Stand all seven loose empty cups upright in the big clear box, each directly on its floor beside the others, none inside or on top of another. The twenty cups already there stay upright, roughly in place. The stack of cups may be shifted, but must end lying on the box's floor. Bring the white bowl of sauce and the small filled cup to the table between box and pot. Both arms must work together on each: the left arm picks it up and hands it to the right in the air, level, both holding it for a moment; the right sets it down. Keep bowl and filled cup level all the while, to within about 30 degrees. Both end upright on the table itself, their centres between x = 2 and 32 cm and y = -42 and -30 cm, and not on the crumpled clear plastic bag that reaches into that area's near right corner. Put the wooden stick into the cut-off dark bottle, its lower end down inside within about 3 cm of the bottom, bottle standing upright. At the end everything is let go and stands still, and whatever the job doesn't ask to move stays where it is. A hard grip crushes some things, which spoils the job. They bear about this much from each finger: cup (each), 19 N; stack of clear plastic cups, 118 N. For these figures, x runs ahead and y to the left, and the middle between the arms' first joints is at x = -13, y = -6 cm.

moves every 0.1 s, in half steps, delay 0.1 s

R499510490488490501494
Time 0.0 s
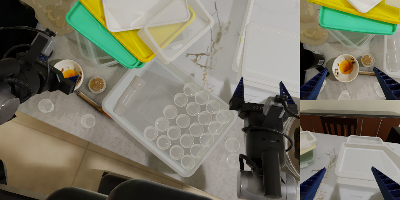C581 R576698295512527595599498488104e565688164 L439703305530584546586498449104e396680229

R499520482475482500494
R506526469458470497488
R504536460445460496488
R513534457443458488488
R513540457442460485488
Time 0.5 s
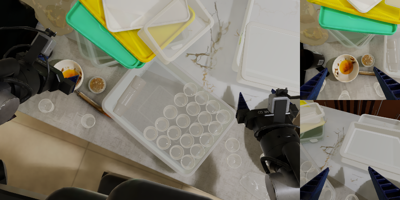C581 R575705288492555583599499510089e588677167 L439703305530584546586498449104e396680229

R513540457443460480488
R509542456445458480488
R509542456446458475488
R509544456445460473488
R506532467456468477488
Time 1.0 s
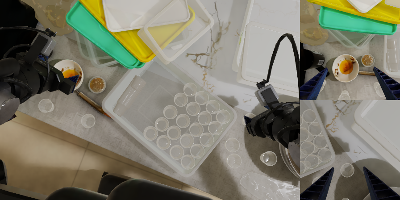C581 R577718273482593533586499551065e606658191 L439703305530584546586498449104e396680229

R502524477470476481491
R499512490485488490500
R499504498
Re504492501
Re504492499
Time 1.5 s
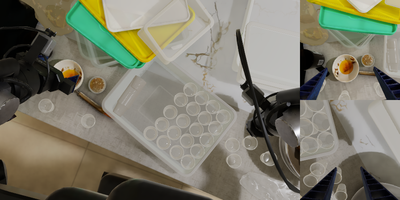C581 R577722269489599513578500563054e605656203 L439703305530584546586498449104e395680229

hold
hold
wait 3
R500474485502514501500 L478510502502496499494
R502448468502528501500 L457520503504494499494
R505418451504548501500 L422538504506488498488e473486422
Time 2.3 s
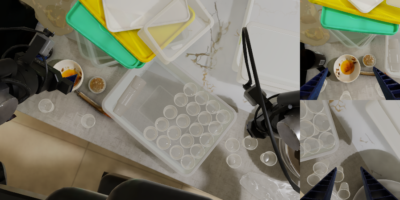C581 R577720268489599513581501559054e606655203 L438703305530583547586498449102e395680228

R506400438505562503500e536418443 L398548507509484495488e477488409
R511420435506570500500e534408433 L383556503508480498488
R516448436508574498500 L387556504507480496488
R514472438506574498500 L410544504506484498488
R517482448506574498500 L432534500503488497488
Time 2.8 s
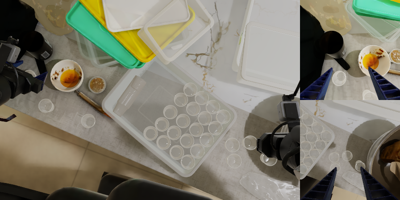C581 R580701254498598522600501503054e613638188 L415713308526578557591500459081e393679209

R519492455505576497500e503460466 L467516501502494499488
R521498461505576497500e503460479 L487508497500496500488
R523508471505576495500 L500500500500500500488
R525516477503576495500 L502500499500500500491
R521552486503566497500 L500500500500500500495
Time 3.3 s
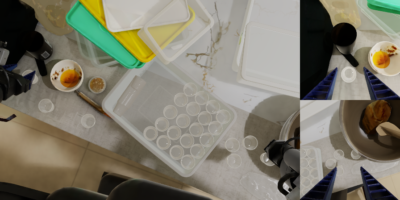C581 R586700243520596520571500430054e614632181 L406718308523577560593500464058e394679206

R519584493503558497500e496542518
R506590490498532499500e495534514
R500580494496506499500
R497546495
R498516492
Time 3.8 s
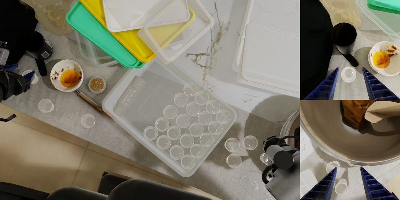C581 R589717242528595514545500411054e613641184 L406718308523577560593500464055e394679206

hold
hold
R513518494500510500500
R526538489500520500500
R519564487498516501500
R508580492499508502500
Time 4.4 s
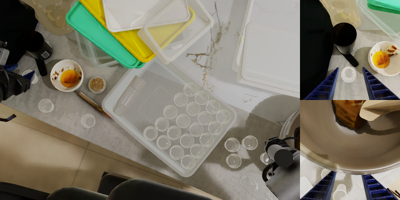C581 R593723241529595513538501407054e612643183 L406718308523577560593500464055e394679206

R500564492
R500540492
R499518498500500500494
R499508496500500500494
R498502499500500500488
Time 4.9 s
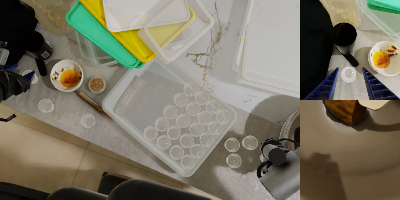C581 R593734240528595512535501406051e610649181 L406718308523577560593500464055e394679206

R498502499498500501488
R490476503500496500491
R486450508500492500495
R463420524502482499500
R442404538502472499500
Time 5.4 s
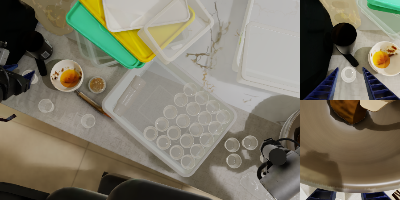C581 R591728241528595511539500408040e611648184 L406718308523577560593500464055e394679206

R415424554502460499506
R399450564504452499500e483520606
R384478562501448502500e471522616
R387492564500448500500
R386500562500448500500
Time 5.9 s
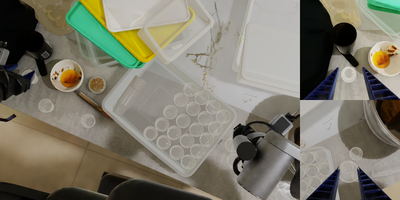C581 R567715254521595522571501429040e607651206 L406718308523577560593500464055e394679206

R388498561502448499500
R388498561499450498500e443490602
R389500563499450498500e440476599
R391498565501448498500
R390500561500450500500
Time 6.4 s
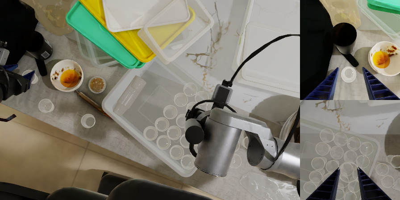C581 R538714270509595529595501469040e591653231 L406718308523577560593500464055e394679206

R388508561500450500500
R391514563500450500500e425474562
R392522560499452498500e424474556
R397526563501454498500
R417526547499464498500
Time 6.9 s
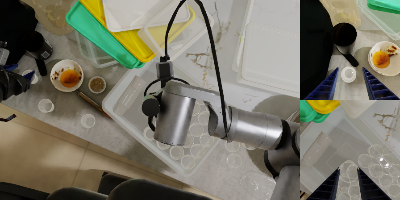C581 R511717284496595530599501511040e574650246 L406718308523577560593500464055e394679206

R441518535499474498500
R472510518500486500500
R493502506
R502500499
hold
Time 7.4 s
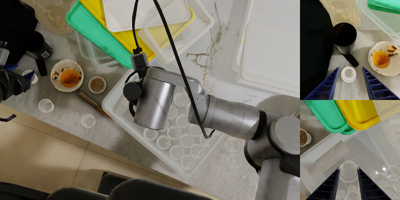C581 R498721292490595529595501531040e563650250 L406718308523577560593500464055e394679206

hold
R502518499 L495520495
R502536501 L490540492
R502552499 L489564489
R499558498 L489572490
R501546498 L494558491
R501532498 L498538494
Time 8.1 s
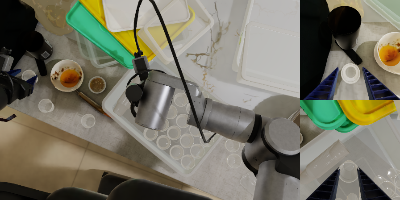C581 R499731292490595529595501531040e562654249 L404729307523576560593500464055e398682203

R500514500500500500514 L499518498498500501494
R498506499499500498508 L502508499498500501494
R498486499 L501500502500500500488
R498472499 L501500502500502500488
R525454485505494503506 L511474501500504500490
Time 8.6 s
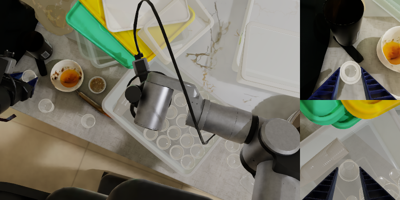C581 R499732291491595529595500531048e564655247 L404733306523577560593500464043e399682202

R556444468507488504506 L519450501500506500495
R580452450509484504500 L552422500502514499495
R587460439512480505500 L578410498502518501495
R596476433512478505500 L591402498502520501505
R596486433510476506500 L593404498502520501500
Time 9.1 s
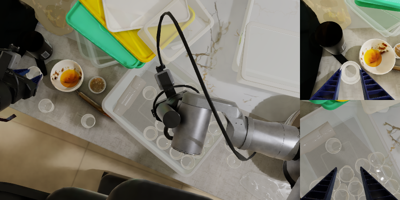C581 R517721282484592535591500542054e586649237 L416718305529577557590499456041e395680206

R595496431510478506500e611476373 L603418499502520501500
R598498434510480508500e598462356 L615434496502520501500
R599502430508480508500 L623462496502516501500
R602504433508480508500 L629484494502512499500
R600512432508480508500 L636494490500510500500
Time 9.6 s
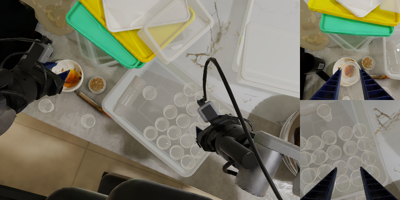C581 R542720265471587539580500560054e611637206 L443702305535577553584500445041e394680221

R604518433508482506500 L636496490502506499500e532508580
R585518446505488505500 L639496492502502499500e542506588
R566516461503494503500 L634498489500498500500
R532508481 L636496490500494500500
R515504494 L636498488500490500500e609506589
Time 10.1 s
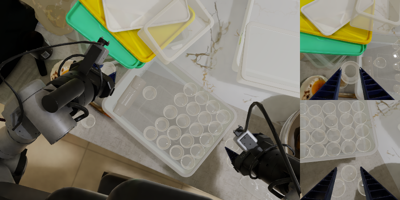C581 R561723253460583539570500571054e614618185 L475702303534577554585500447041e408683241

L636502488500484500500e619498580
L632506489501480502500
L605546490501484502500
L569582502504488507500
L535594493499492504500
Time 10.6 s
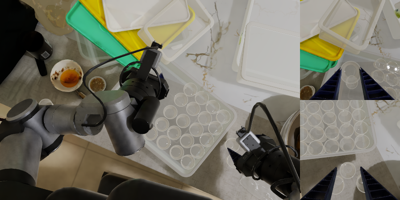C581 R562723252461583539571500571054e614617184 L504704302526576560592499461041e430680261

L509580494
L495546497e482502495
L493518498e489496505
hold
hold
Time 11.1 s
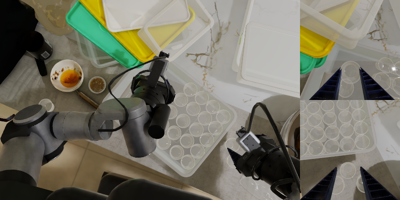C581 R562723252461583539571500571054e614617184 L508720301523577560594500465041e432683257

hold
R501516498 L502516501
R500532494 L503532503
R500546492 L498550501
R498550494 L496558499
R501540496 L496548499
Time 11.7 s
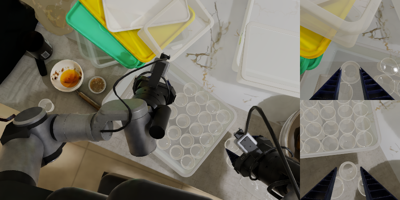C581 R562729252461583540570500571054e614621185 L509726302524576561593500464041e431684256

R501530496 L496536499
R500516500500500500494 L498518499498500501514
R499508498500500500494 L497508497498500501507
R500502500500500500488 L498486499
R500502500498500501488 L498472499
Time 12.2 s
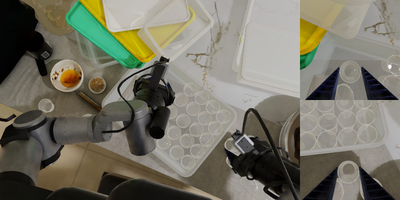C581 R562734251461583539570500571048e614626186 L509732301523577560593500464050e430685254

R500472500500500500491 L473456476494514502506
R500442500500500500495 L448448452489526505506
R489404511500502500495 L423452436486536508500
R480382524502502499495 L414460426482542509500
R445414558502502501505 L402474427483546513500
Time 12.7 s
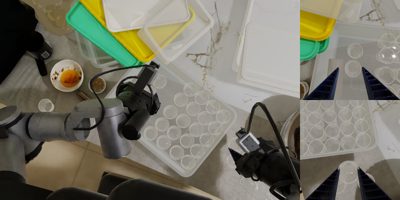C581 R561721252461584539572501569041e614618186 L497722290530583546584500445053e415678256

R418458586502504499500 L400482430483550515500
R399482600502506501500 L392492436482552519500
R401490601502506501500 L389496443483556521500
R405498600502506499500e464610620 L385506457486558526500
R405500602502508499500e445600618 L383514465489560530500
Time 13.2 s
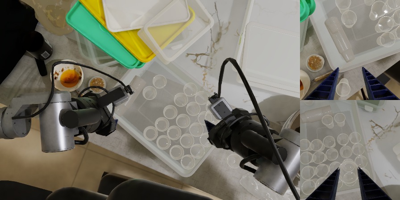C581 R543713271464583541576501565041e613630202 L473719274531593518551499414053e389659253

R406518598501508502500 L406518480492548525500
R412534596500508500500 L431518490495534518500
R432542570498508501500 L465512495496516509500
R450538553 L487504497
R478524525
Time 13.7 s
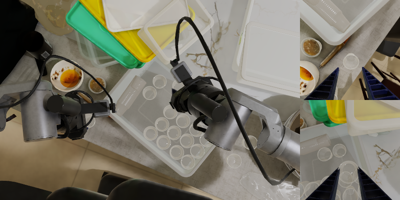C581 R520719296466583545581501559041e595650229 L452722269517598503516500401053e381644251

R492508508
hold
hold
hold
hold
hold
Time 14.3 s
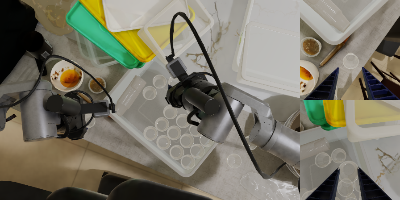C581 R518721298467583545581501559041e592653231 L452722269517598502516500401053e381644251

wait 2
R501516498 L502516499
R501534498 L504532499
R503552495 L505546495
R501556498 L503550495
R501546498 L501540496
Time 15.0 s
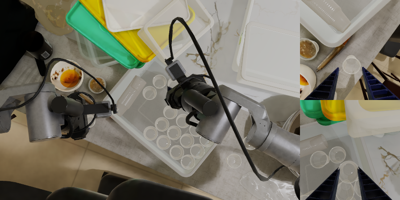C581 R518728298467583545580500559041e591655230 L452729269517598503516500401053e382648250

R501532498 L501528498
R501514498499502498514 L502514499500500500494
R501506498499502498507 L501506498500500500494
R499482498 L501502498500500500488
R499464498 L501500498500500500488
